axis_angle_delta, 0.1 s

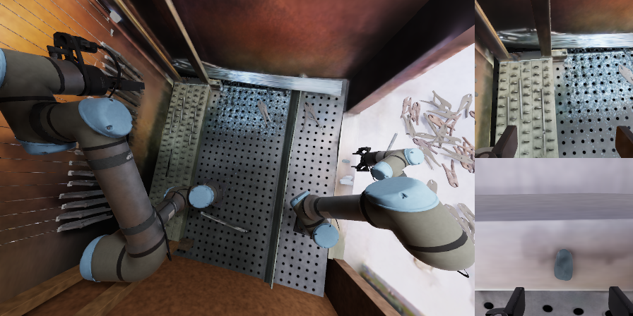R 437 -495 113, -3 21 -98, -99 -10 1, 78. L 378 549 713, 48 1 -88, 2 -100 0, 88. Camera 187 60 1160, 8 15 -99, 26 -96 -13

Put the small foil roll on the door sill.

right position: 0.1 0.0 5.4; gripper: 8.7
